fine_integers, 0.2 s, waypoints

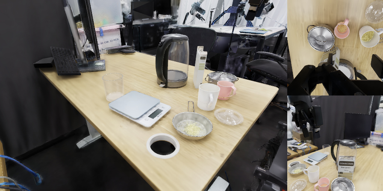R 379 -85 313, 17 -8 -98, -7 99 -9, 68. Camera 202 527 344, 66 -57 -49, -67 -74 -3
37946,-8499,31322,-1112,29642,-1256,6784

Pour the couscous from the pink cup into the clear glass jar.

39000,-10205,23592,3552,32399,-356,3194
